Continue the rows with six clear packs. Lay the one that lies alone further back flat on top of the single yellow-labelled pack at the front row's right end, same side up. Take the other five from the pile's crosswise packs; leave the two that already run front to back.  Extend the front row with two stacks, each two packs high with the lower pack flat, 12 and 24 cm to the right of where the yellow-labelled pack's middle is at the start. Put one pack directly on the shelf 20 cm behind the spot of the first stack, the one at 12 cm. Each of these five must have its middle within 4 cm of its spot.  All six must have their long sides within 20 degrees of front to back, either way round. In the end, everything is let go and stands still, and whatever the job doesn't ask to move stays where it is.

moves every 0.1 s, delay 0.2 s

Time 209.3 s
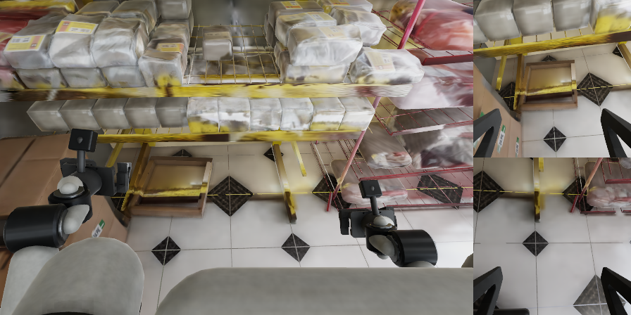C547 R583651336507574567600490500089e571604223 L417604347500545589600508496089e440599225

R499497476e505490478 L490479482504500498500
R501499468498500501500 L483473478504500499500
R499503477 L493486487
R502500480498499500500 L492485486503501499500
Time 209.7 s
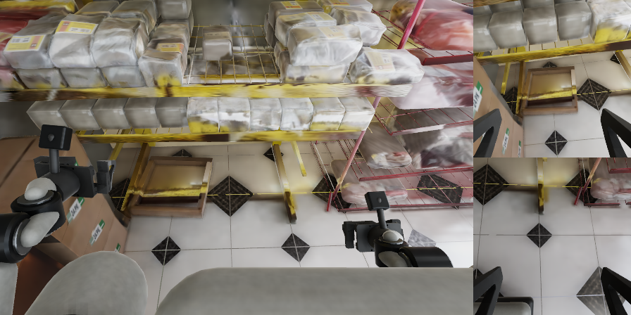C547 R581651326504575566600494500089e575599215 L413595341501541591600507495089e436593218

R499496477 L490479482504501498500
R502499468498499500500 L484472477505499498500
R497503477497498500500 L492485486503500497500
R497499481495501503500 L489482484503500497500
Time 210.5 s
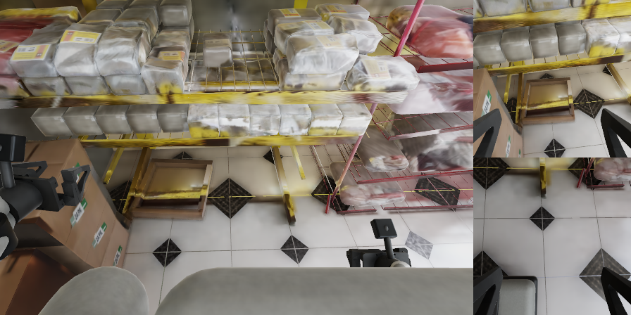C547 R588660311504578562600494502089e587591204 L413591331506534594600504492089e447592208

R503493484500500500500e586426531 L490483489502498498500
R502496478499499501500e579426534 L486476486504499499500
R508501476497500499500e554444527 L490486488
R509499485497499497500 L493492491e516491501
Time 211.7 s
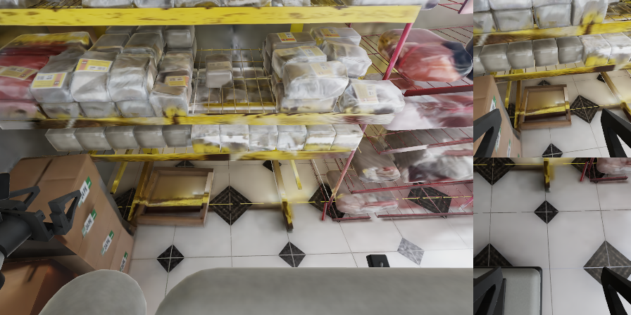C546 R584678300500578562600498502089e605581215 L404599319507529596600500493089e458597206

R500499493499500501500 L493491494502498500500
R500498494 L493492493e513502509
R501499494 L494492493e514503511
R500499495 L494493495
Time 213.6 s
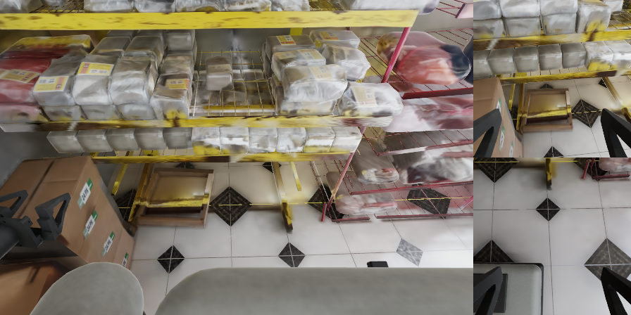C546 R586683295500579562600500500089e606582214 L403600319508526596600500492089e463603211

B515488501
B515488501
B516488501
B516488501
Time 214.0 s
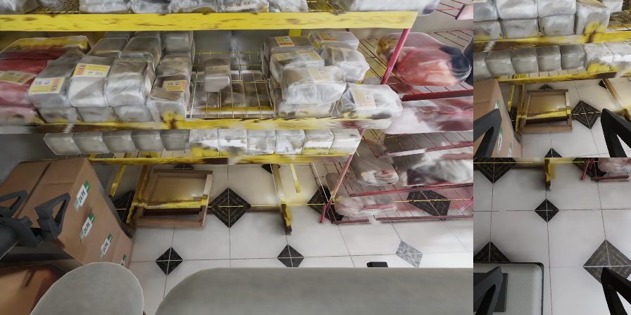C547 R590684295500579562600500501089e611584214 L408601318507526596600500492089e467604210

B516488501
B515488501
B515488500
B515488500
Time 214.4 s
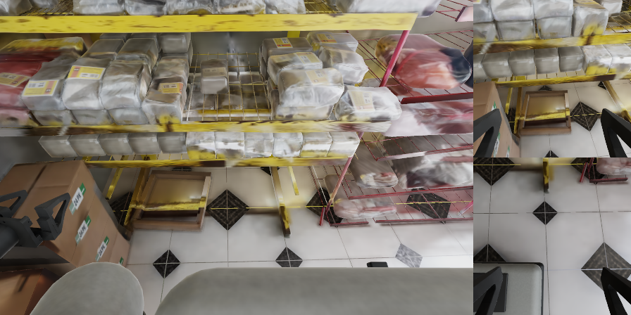C547 R586684297500579562600500500089e607583215 L404601321508526596600500492089e463604212

B515488501
B515488501
B515488501
B515488501
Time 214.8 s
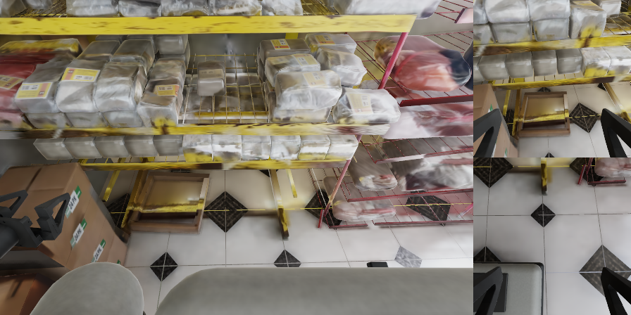C547 R586683298500579562600500500089e607582216 L404600321508526596600500492089e463603213

B516488501
B516488501
B516488501
B516488501
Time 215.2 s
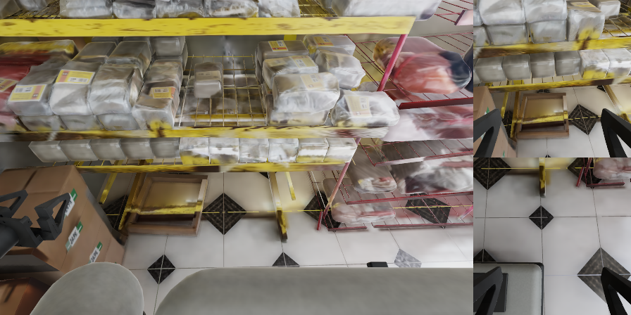C547 R589686295499579562600500501089e610586214 L406603317507526596600500493089e467606209

B515488501
B515488501
B515488501
B515488501
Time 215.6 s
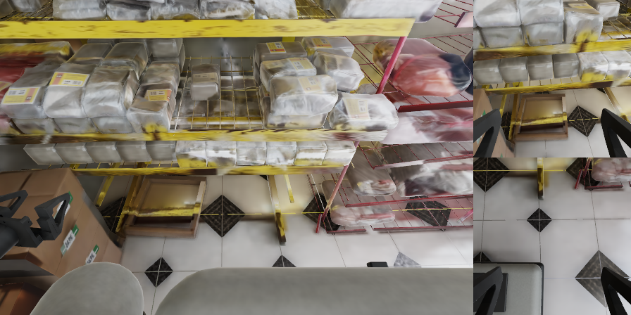C546 R589683297500579562600500501089e609582216 L406600320507526596600500492089e466603212

B515488501
B515488501
B515488500
B516488500
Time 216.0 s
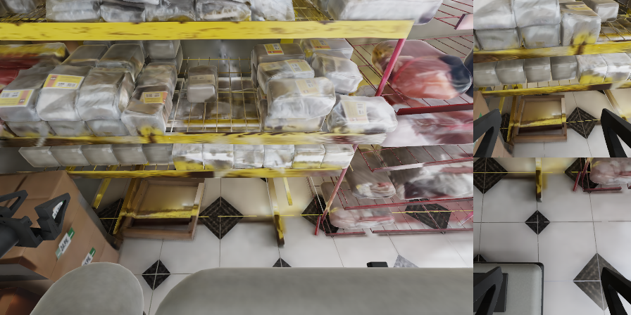C547 R586683296500579562600500501089e607583215 L404600319507526596600500493089e464603211

B516488501
B516488501
B515488501
B515488501
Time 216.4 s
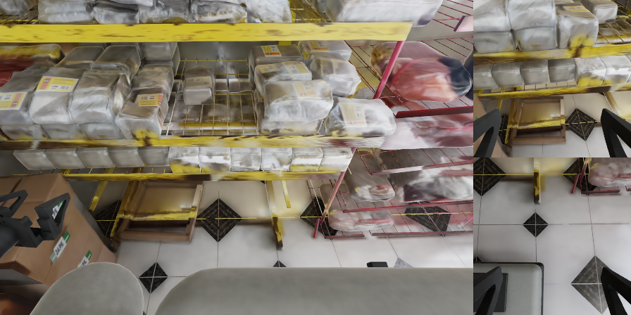C547 R588683292500579562600500501089e609582210 L405600314507526596600500493089e465603206

B515488501
B515488501
B516488501
B516488501
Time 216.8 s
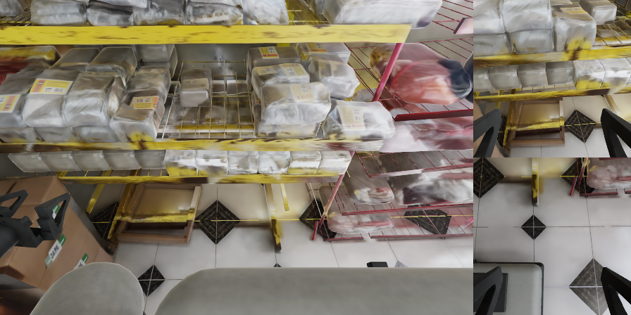C547 R584686299500579562600500500089e605585218 L402602323508526596600500492089e461606215

B516488501
B515487501
B515487501
B515488501
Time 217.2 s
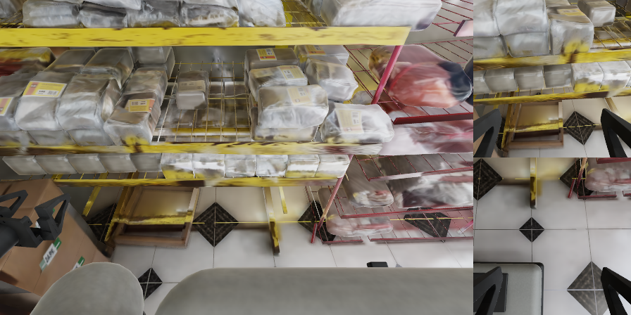C547 R584686296500579562600500501089e605586215 L402603319507526596600500492089e462606211

B515488500
B515488501
B515488501
B516488501
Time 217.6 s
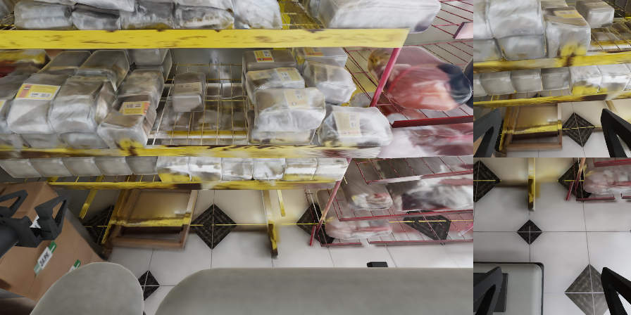C546 R585682295501579562600500499089e605581214 L403599321509526596600500491089e462602212

B516488501
B516488501
B515488501
B515488501
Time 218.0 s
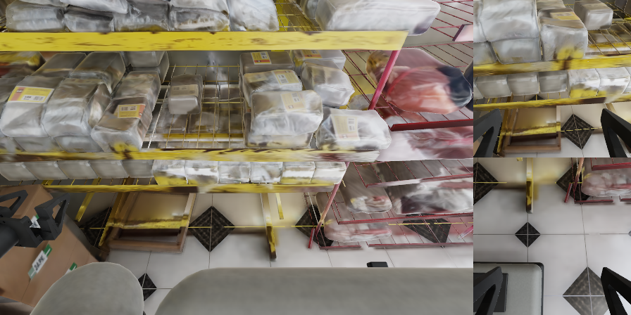C546 R583686292501579562600500499089e602585210 L401603318509526596600500491089e459606209

B515488501
B515488501
B515488501
B515488501
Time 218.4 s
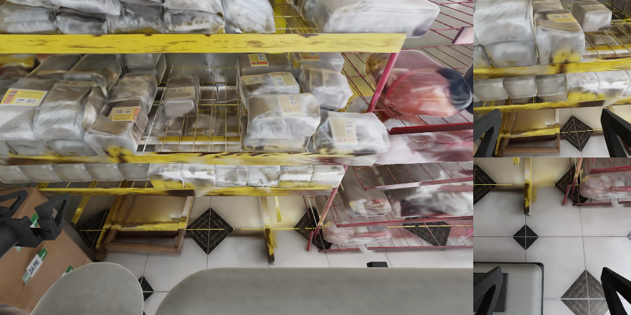C546 R590684296500579562600500501089e610583215 L407601319507526596600500492089e467604211

B516488500
B516488500
B516488501
B515488501
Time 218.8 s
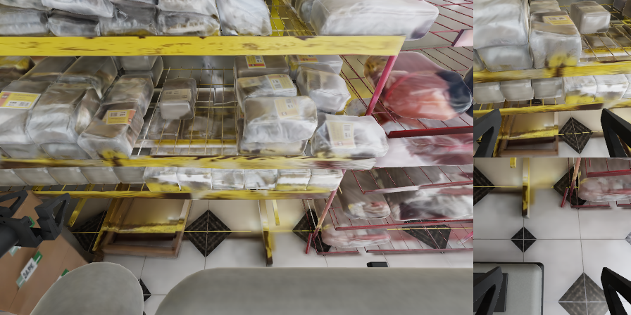C547 R586683296500579562600500500089e607582215 L404600320508526596600500492089e463603212

B515488501
B515488501
B515488501
B516488501
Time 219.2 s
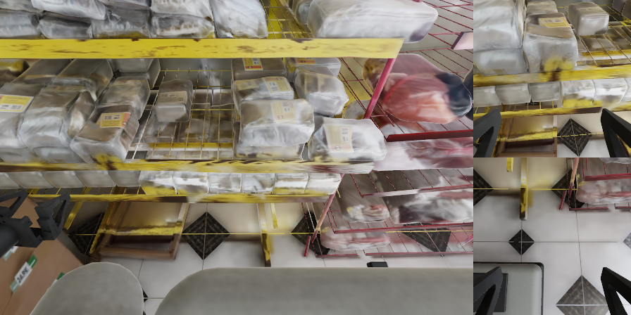C547 R584680299500579562600500500089e604579217 L402597324508526596600500492089e461600215

B516488501
B516488501
B515488501
B515488501
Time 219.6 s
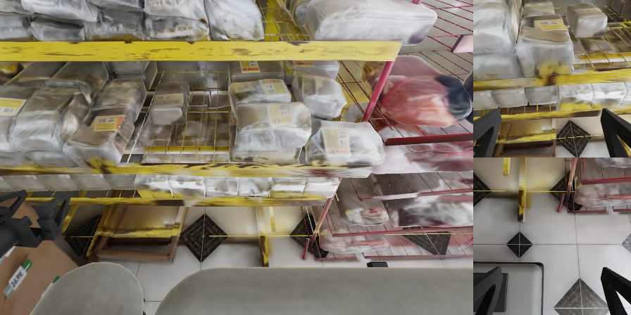C547 R585684295501579562600500499089e605583213 L403601320509526596600500491089e461604211

B515488501
B515488501
B515487501
B515487501
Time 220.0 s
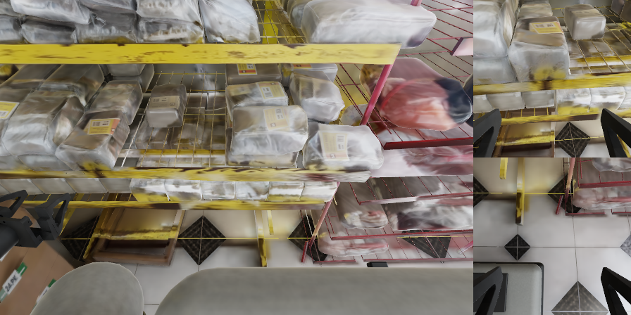C546 R585683293500579562600500500089e605583211 L403600316508526596600500492089e462603208

B515488500
B516488501
B516488501
B516488501
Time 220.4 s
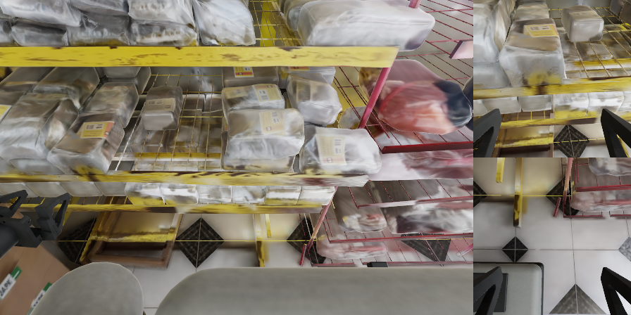C548 R589685294500579562600500501089e610584213 L407602317507526596600500492089e467605209

B516488501
B515488501
B515488501
B515488501
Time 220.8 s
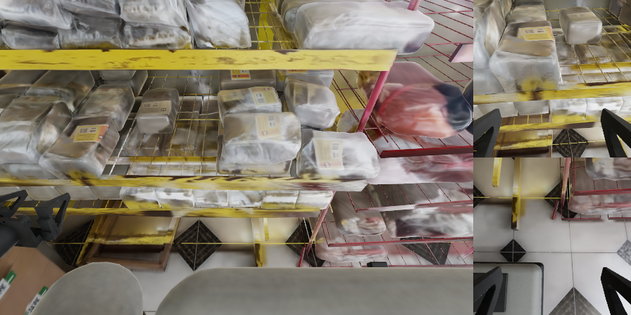C547 R585683296501579562600500500089e605582215 L403600321508526596600500491089e461603212

B515488501
B515488501
B515488501
B515488501
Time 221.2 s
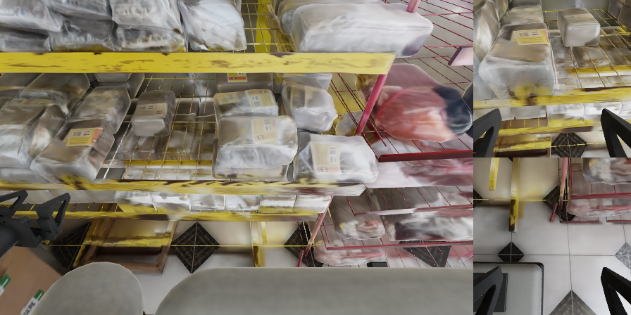C547 R583683293500579562600500501089e604582211 L401600316507526596600500493089e461603208

B516488501
B516488501
B516488500
B515488500
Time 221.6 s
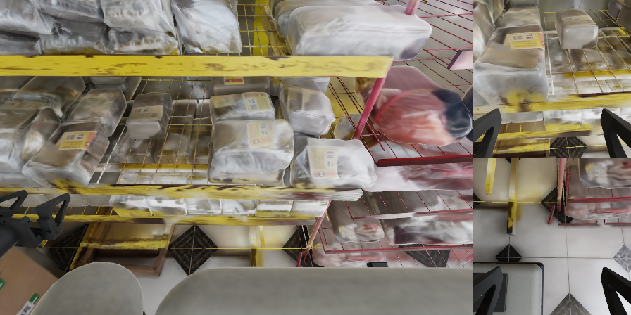C547 R587684298500579562600500501089e608583217 L405601322507526596600500492089e464604213

B515488501
B515488501
B515488501
B515488501
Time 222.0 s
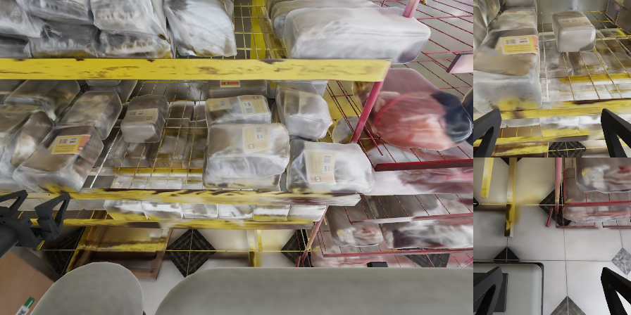C547 R588682301500579562600500501089e609582219 L406599323507526596600500493089e466602215

B515488501
B516488501
B516488501
B516487501
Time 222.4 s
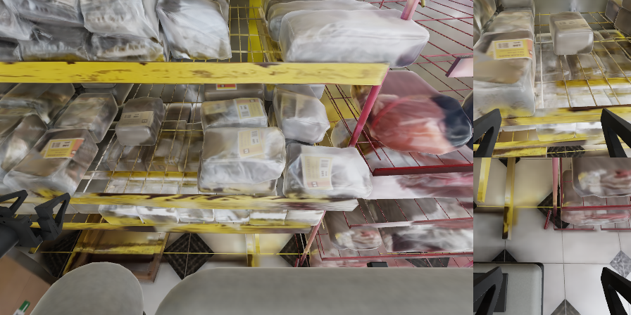C547 R588681293500579562600500500089e608580211 L405598317508526596600500492089e465601208

B512490501
B507494500
hold
hold
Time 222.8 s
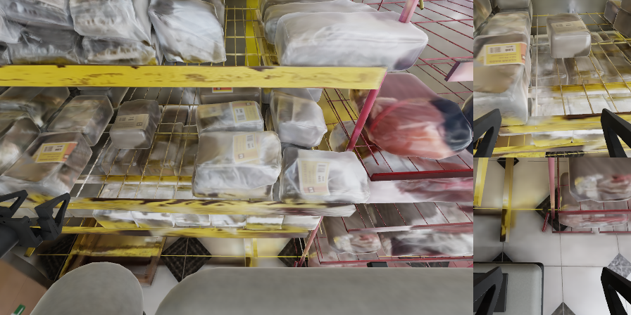C546 R588682295501579562600500499089e607581213 L406599321509526596600500491089e464602211

hold
L503500506
L506500512
L511501523498499500500
L515501531497498499500e496508520
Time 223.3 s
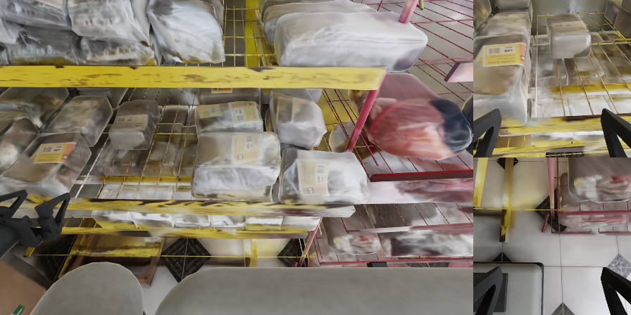C546 R586684300501579562600500499089e605584218 L404602328508526596600501491089e461605219

L514500526e498507518
L512499527499499500500
L510506529497497500500
L513505532497498500500
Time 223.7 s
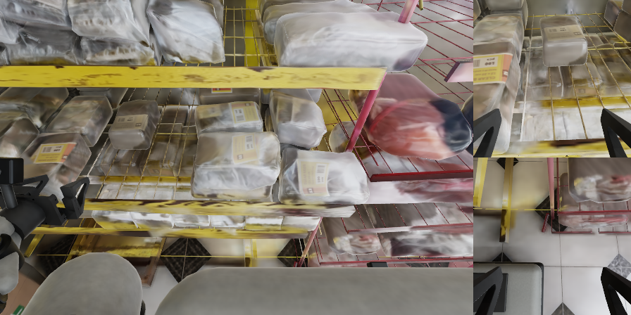C546 R586684300501579562600500499089e605584218 L410603338506529595600500493089e460607224

L512501533498498501500
L511506534497498501500
L510508533497498500500
L506509532497498500500
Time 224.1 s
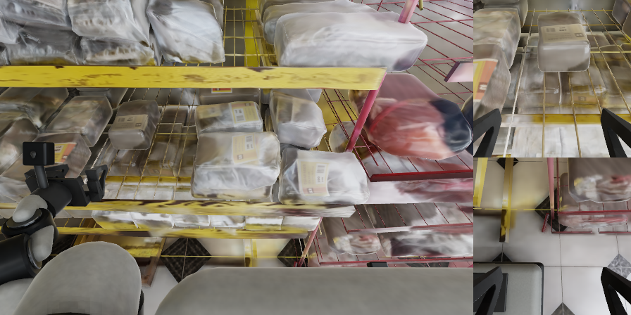C546 R586684300501579562600500499089e605584218 L415605351503532595600500497089e457609232

L505511533497497500500e483498523
L506510532497498501500e483497523
L504505519
L501503516498499501500
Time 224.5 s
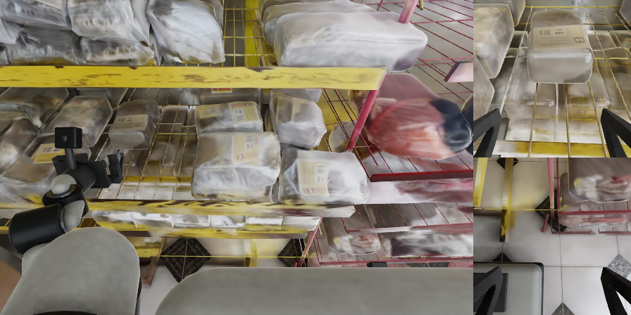C546 R586684300501579562600500499089e605584218 L419610363500535594600499500089e453609240

L501507517
L503507518499499500500
L501503515
L500502512499499500500
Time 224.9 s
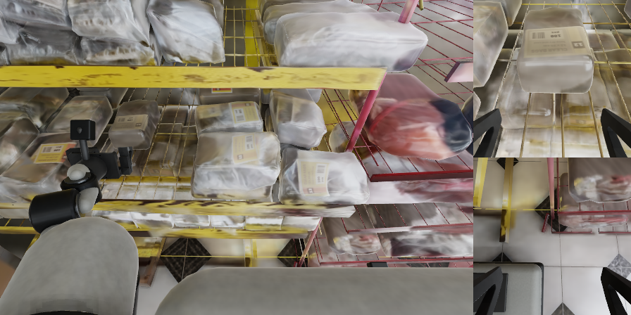C546 R586684300501579562600500499089e605584218 L420612370499537593600500501089e450609246

L500502509
L500502508
L500504507499499500500e493497504
L501504507e493496504
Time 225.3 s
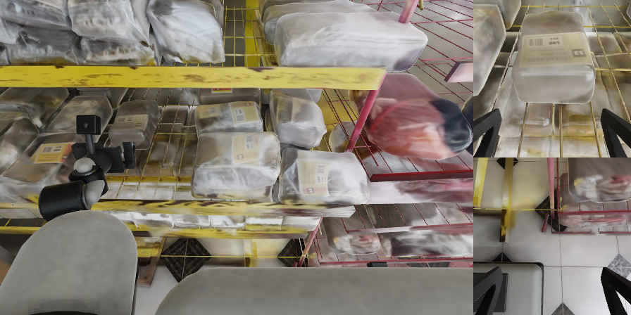C546 R586684300501579562600500499089e605584218 L421612373499537593600500502089e450609249

L502501508
L502501507
L500500504
L499500502
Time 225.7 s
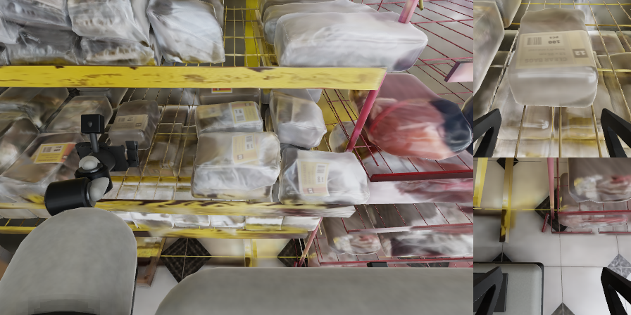C546 R586684300501579562600500499089e605584218 L421613376498537593600500502089e448608251

hold
hold
hold
hold
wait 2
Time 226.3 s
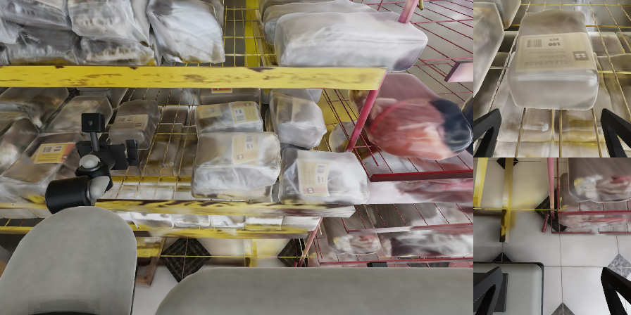C546 R586684300501579562600500499089e605584218 L421613376498537593600500503089e448608252

hold
L501502505
L501504510
L501507518
L499508524500499502500
L500509525
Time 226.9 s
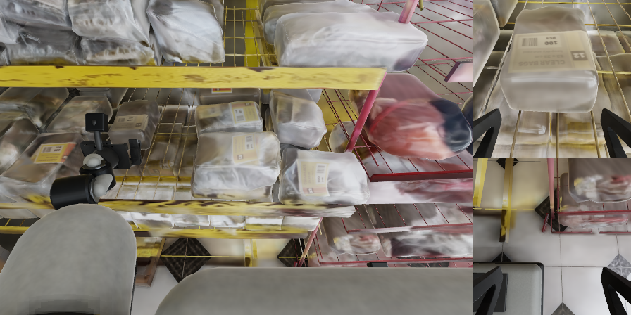C546 R586684300501579562600500499089e605584218 L421616380498538593600499502089e447607255

L499507523
L497505517501500500495
L498504513500500500495
L500501508500500500494
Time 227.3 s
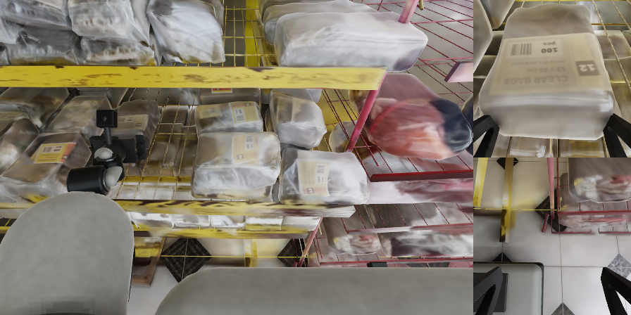C546 R586684300501579562600500499089e605584218 L421620389497538592600501502088e447606261

L501500506
L500499504501500500478
L500499503501500500480
L501499503500500500467
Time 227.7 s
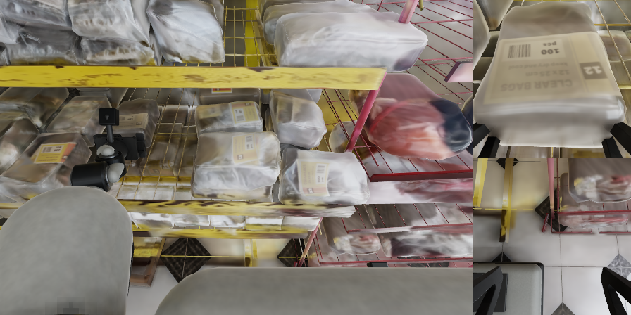C546 R586684300501579562600500499089e605584218 L421621391497538592600501503072e446605264

L501499503500500500476
L501499502500500500460
L501499501500500500460
L501499500500500500460
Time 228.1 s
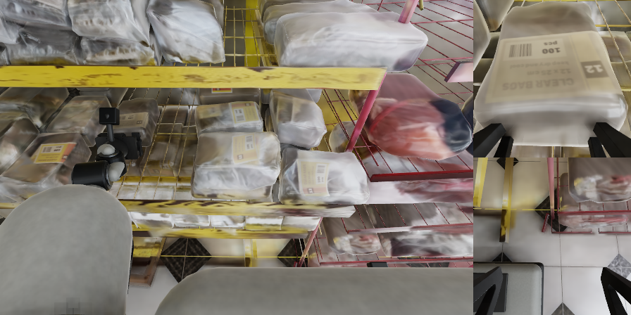C546 R586684300501579562600500499089e605584218 L421621392497538592600501503060e446605265

hold
hold
L501495499501500500490
L501490497502500500490
L501481493504500500490
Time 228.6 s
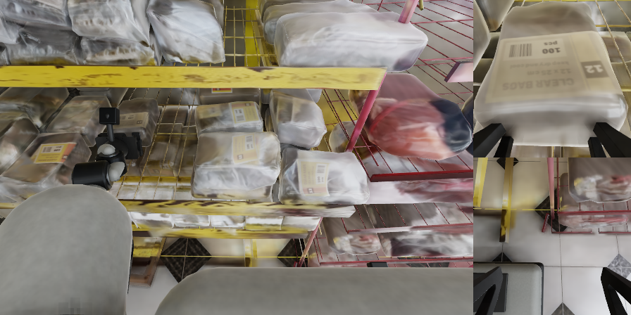C546 R586684300501579562600500499089e605584218 L421621392497538592600501503060e447605264

L502474491506500500490
L498472493507500500490
L499475496506500500490
L500482499504500500490
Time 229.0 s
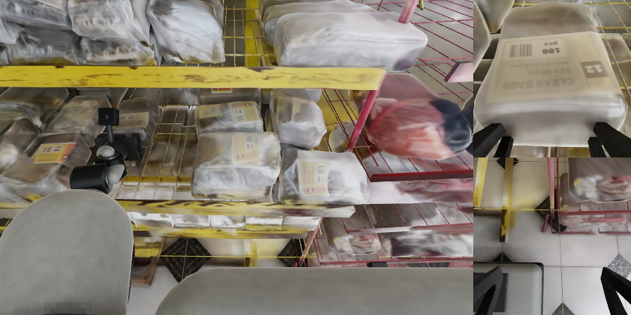C546 R586684300501579562600500499089e605584218 L422616389497535594600501503060e447606261

L500487500503500500490
L499488501
L499488502503500500490
L499488502503500500490
